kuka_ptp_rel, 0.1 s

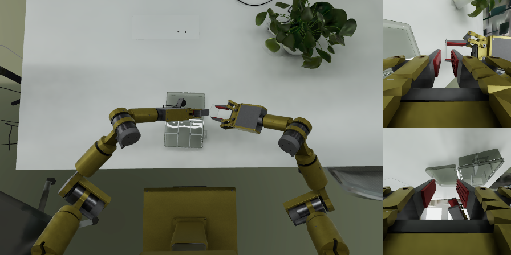R joints -64 86 -119 100 44 -79 -31, 555 -115 123, 26 70 -66, -94 34 -1, 41. L joints -129 -99 134 -79 -47 67 -40, 552 -60 156, 15 -77 -62, -23 -64 74, 19. Camera 323 -14 1356, 14 0 -99, -1 -100 0

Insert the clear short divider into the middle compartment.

R: PTP_REL {A1 0.13, A2 0.00, A3 -0.16, A4 -0.13, A5 0.07, A6 -0.06, A7 -0.27}
R: GRIP(38.6)
L: PTP_REL {A1 -0.09, A2 0.03, A3 0.04, A4 0.20, A5 -0.16, A6 -0.10, A7 0.06}
L: GRIP(21.2)
